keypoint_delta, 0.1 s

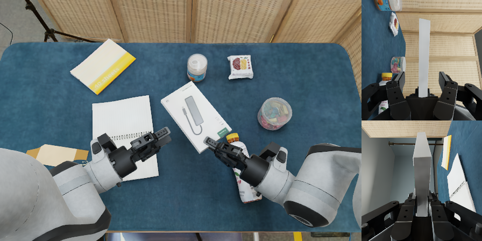R 78 651 191, -84 0 54, 0 100 0, 14. L -47 654 214, 84 0 54, 0 -100 0, 56. Camera 824, -1 93 37, 100 1 0

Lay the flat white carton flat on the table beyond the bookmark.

R501501498501514502501486502 L500500500500496500500505500
